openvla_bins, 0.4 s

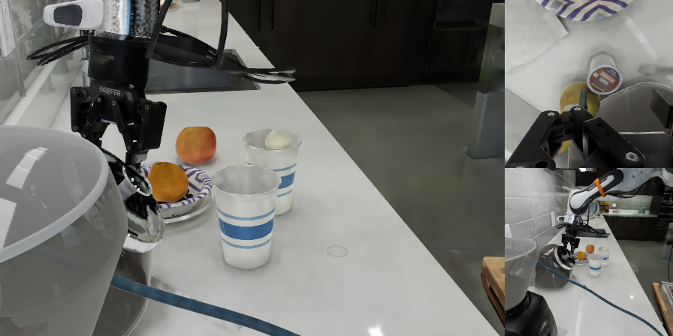R -181 2 712, -12 97 22, 84 22 -49, 66. Camera 413, 0 -91 -41

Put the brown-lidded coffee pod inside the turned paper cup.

126 129 128 128 127 128 191
